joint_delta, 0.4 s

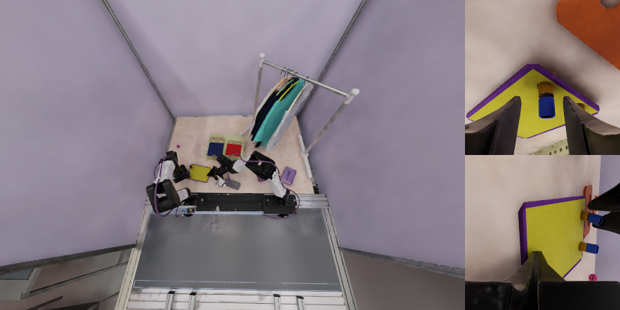R joints 59 126 67 16 -49 -106, 173 189 19, -40 80 -43, 11 52 85, 0. L joints 20 68 37 -58 -3 -104, 172 340 45, -1 5 -100, 83 56 2, 44. Camera -164 -15 962, 47 3 -88, 1 -100 -3

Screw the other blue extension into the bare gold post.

R503501500482510502500 L496549534525494737501
